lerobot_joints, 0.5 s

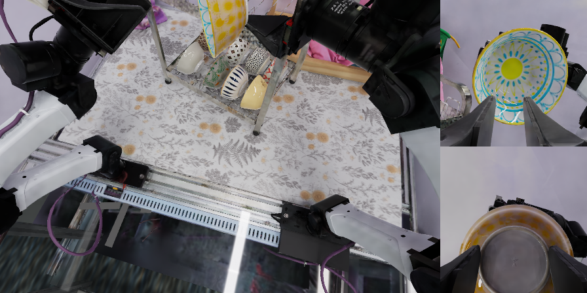R joints 39 61 80 -21 -20 89, 191 -23 486, 51 86 -5, -1 -5 -100, 55. L joints -13 40 32 64 37 -65, 151 141 473, 29 -70 65, -95 -14 28, 23. Camera -135 -64 705, 39 11 -91, 26 -96 0
{"right_j1.pos": 38.9, "right_j2.pos": 61.5, "right_j3.pos": 79.8, "right_j4.pos": -21.4, "right_j5.pos": -20.0, "right_j6.pos": 88.8, "right_grip.pos": 60, "left_j1.pos": -13.3, "left_j2.pos": 40.3, "left_j3.pos": 31.8, "left_j4.pos": 64.4, "left_j5.pos": 37.3, "left_j6.pos": -65.3, "left_grip.pos": 25}

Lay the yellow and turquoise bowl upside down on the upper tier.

{"right_j1.pos": 33.5, "right_j2.pos": 75.1, "right_j3.pos": 103.6, "right_j4.pos": -36.3, "right_j5.pos": -17.9, "right_j6.pos": 59.8, "right_grip.pos": 48, "left_j1.pos": -13.1, "left_j2.pos": 40.5, "left_j3.pos": 30.1, "left_j4.pos": 65.5, "left_j5.pos": 37.9, "left_j6.pos": -65.9, "left_grip.pos": 26}
